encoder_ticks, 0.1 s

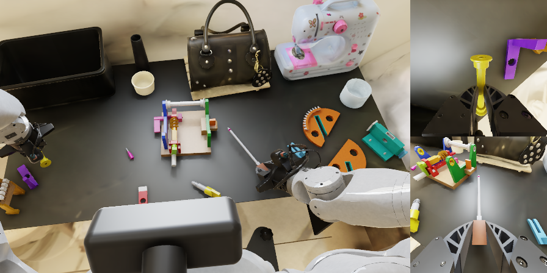R joints 16 -15 -69 -121 78 -4 -20, 362 -222 43, 61 34 -71, 49 -87 1, 24. L joints -24 -70 102 -79 -11 -18 -4, 474 436 45, 21 15 -97, -56 83 0, 14. Camera 0 -27 856, 51 -4 -86, -7 -100 0
2225,1874,1264,669,2936,2008,1820,24,1773,1256,3204,1151,1919,1845,2008,14

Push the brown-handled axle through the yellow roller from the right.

2226,1875,1263,667,2934,2009,1823,0,1773,1256,3204,1151,1919,1845,2008,0
